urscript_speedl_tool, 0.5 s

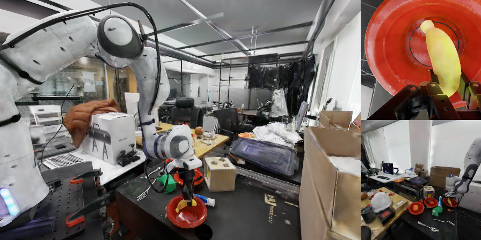R 43 490 554, 11 97 -20, 29 16 94, 27. Camera 558, 0 20 98, 100 0 0

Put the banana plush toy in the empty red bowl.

speedl(in_tool([0.010, -0.006, 0.004, 0.00, 0.00, 0.00]), a=5)
rq_move(254)
